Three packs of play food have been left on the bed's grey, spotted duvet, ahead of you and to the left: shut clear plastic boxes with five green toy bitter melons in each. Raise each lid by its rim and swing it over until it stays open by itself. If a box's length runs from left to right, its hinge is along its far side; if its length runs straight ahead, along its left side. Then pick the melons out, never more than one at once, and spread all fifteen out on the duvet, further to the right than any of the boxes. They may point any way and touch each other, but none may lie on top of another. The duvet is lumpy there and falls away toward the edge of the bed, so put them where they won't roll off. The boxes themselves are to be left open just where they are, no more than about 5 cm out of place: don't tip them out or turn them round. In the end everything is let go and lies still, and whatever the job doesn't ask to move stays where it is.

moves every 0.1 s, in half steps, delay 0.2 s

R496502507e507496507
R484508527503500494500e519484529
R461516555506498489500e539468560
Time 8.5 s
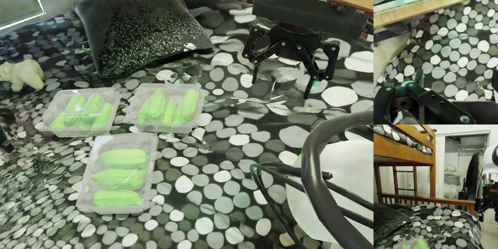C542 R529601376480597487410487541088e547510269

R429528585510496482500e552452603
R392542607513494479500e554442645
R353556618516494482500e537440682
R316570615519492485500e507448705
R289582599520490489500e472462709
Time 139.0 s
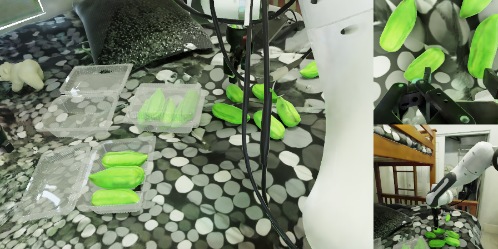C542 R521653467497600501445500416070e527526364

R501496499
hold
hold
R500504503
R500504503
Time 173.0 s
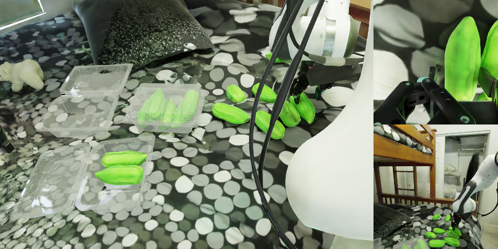C542 R570672457498599511402500482059e559527369

hold
hold
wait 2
R500468500
R500438500
R500410497500500500512
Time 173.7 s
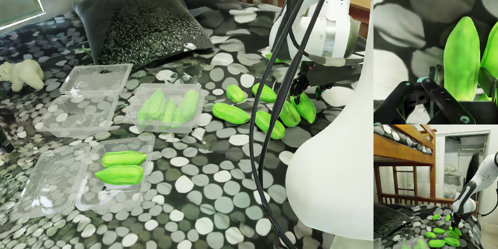C542 R570672457498599511402500482059e559526368

R497390489499500501512
R496410482496500501509
R496440473493500501500
R493470467493500501500
R495490466493500501500
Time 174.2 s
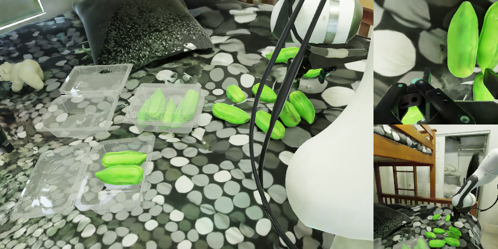C542 R571660461498599514402501482071e559522364

R495494466493500501500
R496492470493500501500
R496490476
R497488486
R499490490
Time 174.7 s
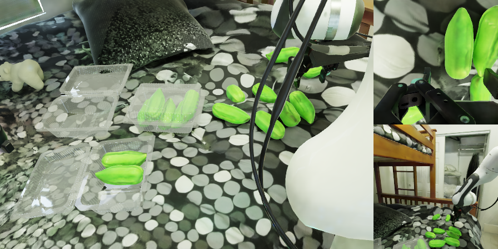C542 R571659459498599512402500482071e558520362

R499494496
hold
hold
R500504503
R501504504
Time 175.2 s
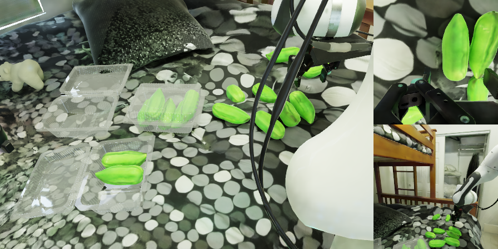C542 R570657457498599511402500481071e558518360

R501504504
R499504504
R499504504
R499504504
R499504504
R486502505500496500500e494502503
R446498508500486500500e480500503
R385492508499472499500e459496501
R316484503497456497500e435492493
R254474488494442497500e414486483
R211462463496428496500e401480470
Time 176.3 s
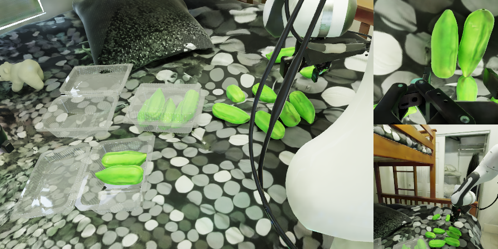C542 R561657457497599510404500473071e554518360

R294464466496446496500e430482471
R286460443497440494500e428480461
R275458412496432493500e429478449
R236454375497418491500e417476435
R303460398500438492500e439480445
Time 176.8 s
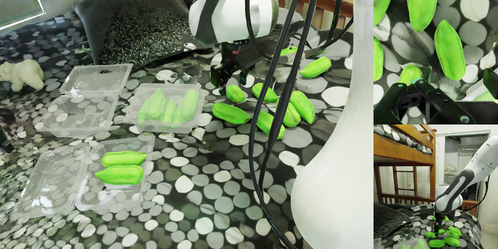C542 R511653451494600505422498438071e538516357

R307458376500436492500e443478438
R324458356500430489500e451478433
R320458329500424489500e452478424
R326456315502426490500e459478420
R357460327504434490500e469478425
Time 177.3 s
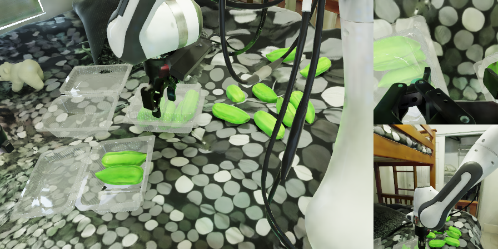C542 R465647425495600500458497409071e525514347

R404466361506446492500e482482439
R456474415504464493500e496486459
R495482466506480494500e506488477
R517488500504490496500
R524492513504496496500
